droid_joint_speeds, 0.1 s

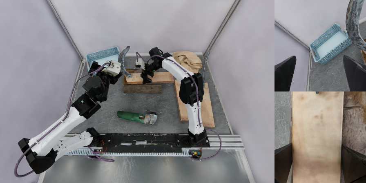R joints 26 129 116 -53 -38 -55, 420 -5 117, 0 70 -71, 100 0 0, 81. L joints -41 53 53 2 -41 35, 307 201 368, 100 -2 0, -1 -82 -57, 86. Camera -113 13 855, 49 3 -87, 1 -100 -3

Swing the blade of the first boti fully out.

[0.00, 0.00, 0.03, -0.05, -0.02, -0.05, 0.54, -0.07, 0.12, 0.02, 0.18, -0.12, 0.00, 0.00]
